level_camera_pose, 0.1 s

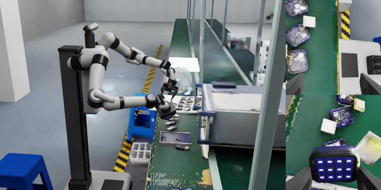R 150 725 1619, 21 77 60, 92 -36 15, 48. L 157 690 1828, -31 71 -63, -94 -31 11, 61. Camera 828, 0 34 94, 100 0 0
R538681655521577560592464515048 L539673707469571437406469511061

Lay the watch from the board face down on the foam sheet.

R537680660521566572589456514037 L539673706469560426408460507062
